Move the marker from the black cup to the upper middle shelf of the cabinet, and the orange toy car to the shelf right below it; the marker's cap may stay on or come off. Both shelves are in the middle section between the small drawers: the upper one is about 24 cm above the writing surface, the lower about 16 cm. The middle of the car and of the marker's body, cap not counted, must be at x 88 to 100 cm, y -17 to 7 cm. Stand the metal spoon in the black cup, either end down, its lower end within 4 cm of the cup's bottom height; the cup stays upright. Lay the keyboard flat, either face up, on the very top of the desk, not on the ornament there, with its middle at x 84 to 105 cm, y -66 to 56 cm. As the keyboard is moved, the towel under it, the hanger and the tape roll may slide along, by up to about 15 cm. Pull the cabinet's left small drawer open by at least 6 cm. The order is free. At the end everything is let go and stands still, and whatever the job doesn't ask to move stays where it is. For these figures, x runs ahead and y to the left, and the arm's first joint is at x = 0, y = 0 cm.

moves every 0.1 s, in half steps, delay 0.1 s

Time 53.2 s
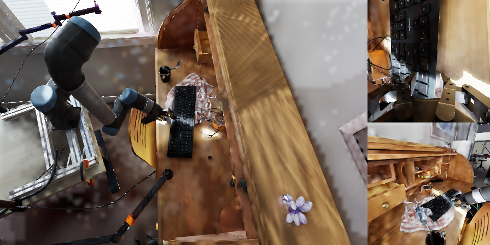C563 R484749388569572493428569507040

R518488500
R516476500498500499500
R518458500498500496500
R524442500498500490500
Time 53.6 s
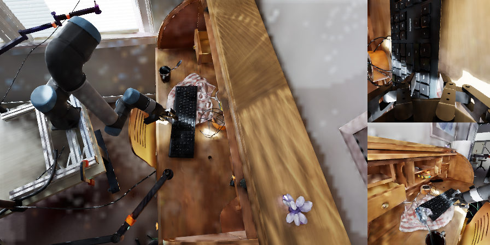C563 R486748387569572493428569507040

R533426499498500487500
R539416497499500486500
R549410498499500489500
R557406499498498493500
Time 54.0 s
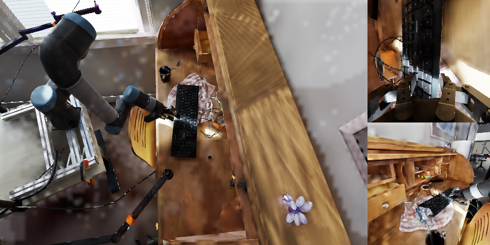C563 R489740387572569492431572507040

R565410498500498503500
R574414497501498511500
R578424496502500528500
R580434495505500541500
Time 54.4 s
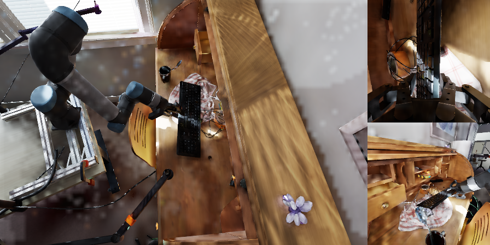C563 R496732386571570493430571507040

R580448495505500552500
R580460495505500559500
R571470497504500556500
R561476497504500551500
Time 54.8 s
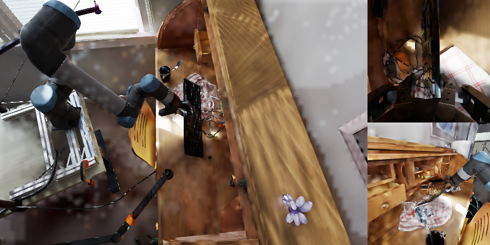C563 R505727385555583495417555508040

R543482500504500535500
R526488501502500523500
R514492502501500511460
R507494504500500506460
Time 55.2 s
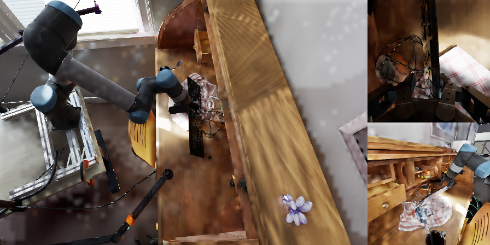C563 R511725385540592496409540509040

R505496504500500503460
R505496504
R503496503500500500473
R502498501500500500485
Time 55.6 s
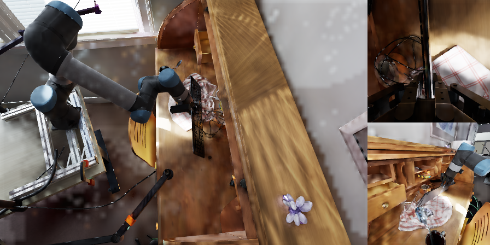C563 R511725385538592496408538509015

R502498501500500500484
R500500500498500499485
hold
hold
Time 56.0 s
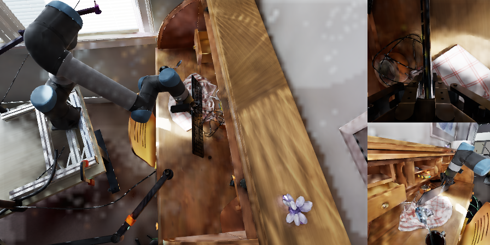C563 R512724385538592496408538509015

hold
hold
R494482498
R490462494
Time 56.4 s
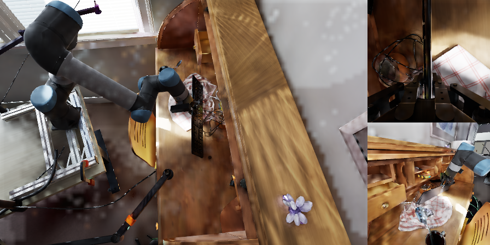C563 R512724385539592496408539509015

R477436490
R466412484501498498490
R437390478501494493490
R413372473500492487490
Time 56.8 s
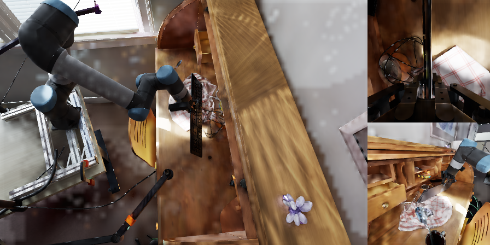C563 R510719384539592496408539509015

R387356469500488482490
R371346466500488479490
R371330466500488476490
R377318468499488473490
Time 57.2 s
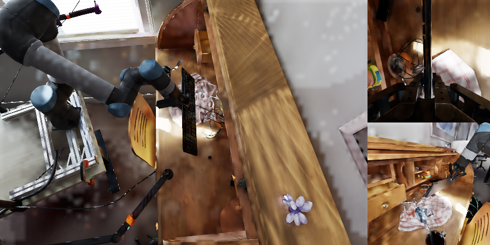C563 R498703381544590498411545505015

R399304471498492472490
R417294474499494470490
R440284478498498469490
R459278480498502469490
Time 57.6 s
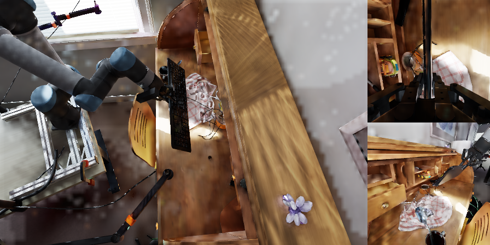C563 R485681377554584499416554501015

R477272483499504467490
R490268484499506467490
R517270477499506462490
R538274472498506456490
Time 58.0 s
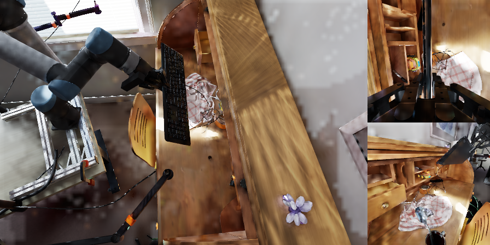C563 R482655375565576498424565502015

R583312455497506445490
R620346443497504436490
R654408432496504434490
R676458424496502431490
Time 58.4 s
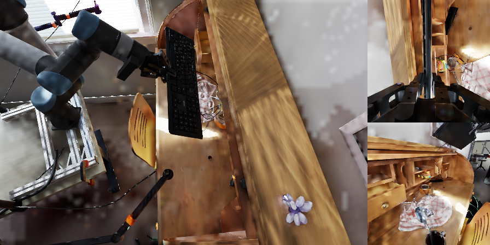C563 R491633370579561495439579503015

R686504422496500434490
R691532422497500436490
R687550423497500439490
R686558425495500441490
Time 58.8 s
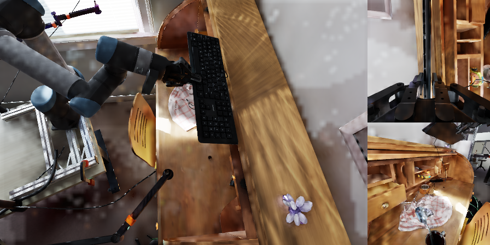C563 R516632360594534494466594502015

R657562437497500448490
R630560450496500452490
R588560468497498458490
R558560481497498463490
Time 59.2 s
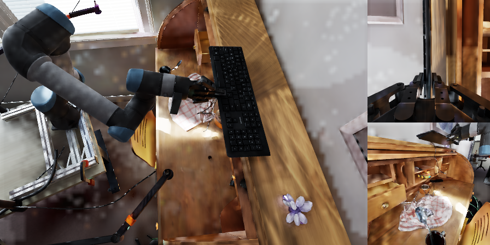C563 R533639353598516493484599501015

R535554490498498469490
R520548496498498475490
R511538499499500483490
R506530500499500489490
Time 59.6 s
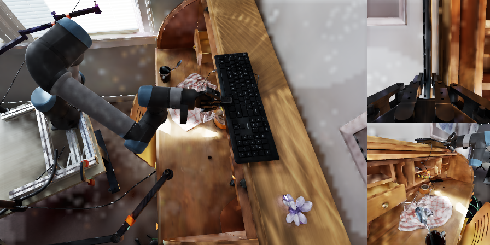C563 R539646351600502493498600500015

R504518501498500493490
R502510501
R502506501
R502504501
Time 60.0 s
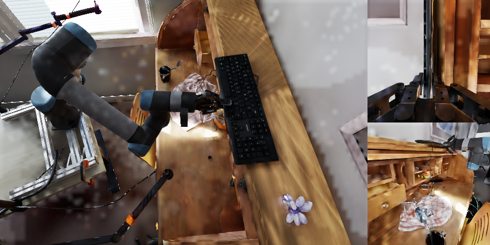C563 R539649351600498493502600500015

R502504501
hold
hold
hold
hold
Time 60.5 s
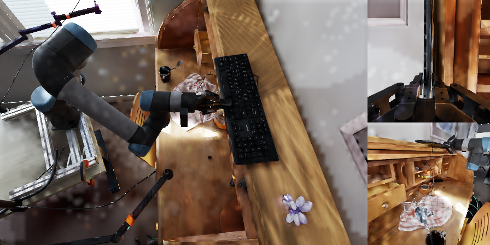C563 R539649351600498493502600499015

hold
hold
hold
hold
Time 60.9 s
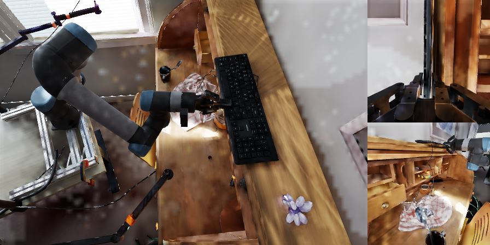C563 R539649351600498493502600499015

hold
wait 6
R502502501502500501521
R502502501502500501521
R502502501502500501521
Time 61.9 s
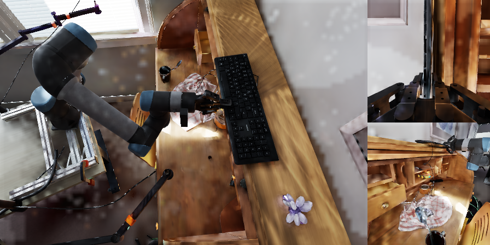C563 R539649351600498493502600499015

R500502500502500501521
R483502501502500501515
R465502501
R443498501
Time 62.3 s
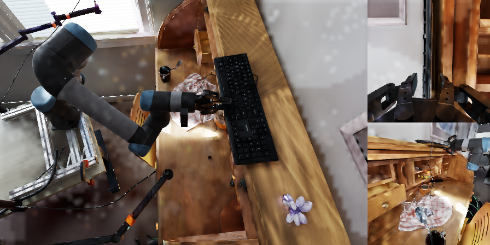C563 R539650351600499493501600500035

R426494503
R408484503
R394478504
R400476503
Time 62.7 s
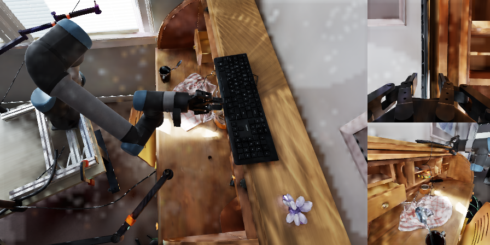C563 R531651352600499493501600500035

R405474503
R431478501
R453482499
R472484499
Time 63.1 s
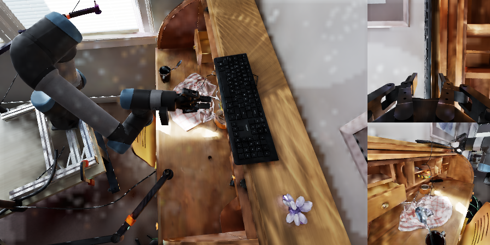C563 R521649352600499493501600500035

R483486498
R490488499
R496492499
R501496498
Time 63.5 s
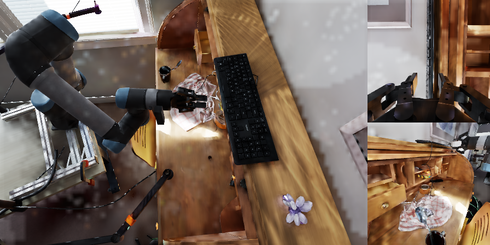C563 R517647352600499493501600500035

R504500498
R506502500
R506502500
R506502500
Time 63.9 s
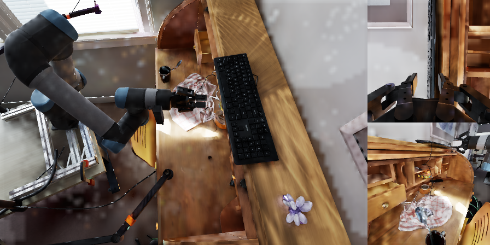C563 R517647352600498493502600500035

R504504501
R504506501
R502506501
R502504501
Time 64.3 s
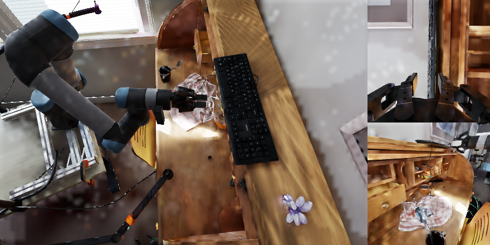C563 R518647352600498493502600500035

hold
hold
hold
hold
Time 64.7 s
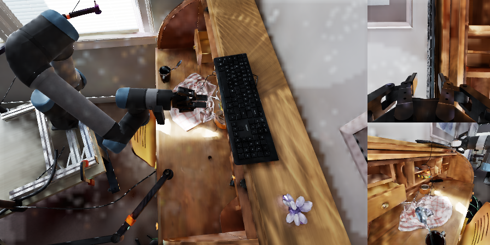C563 R518647352600499493501600500035

hold
hold
hold
hold
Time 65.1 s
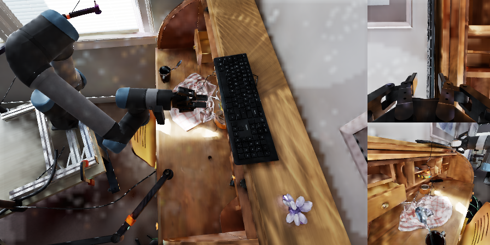C563 R518647352600499493501600500035

hold
hold
hold
hold
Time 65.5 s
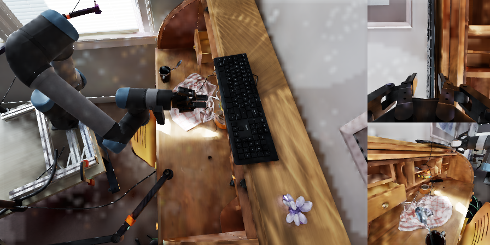C563 R518647352600499493501600500035

hold
hold
hold
hold
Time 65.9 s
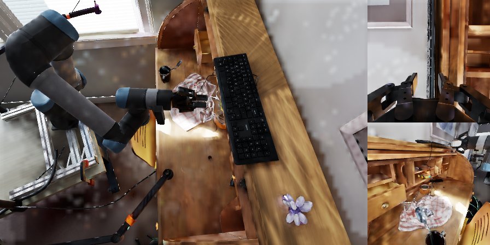C563 R518647352600499493501600500035

done
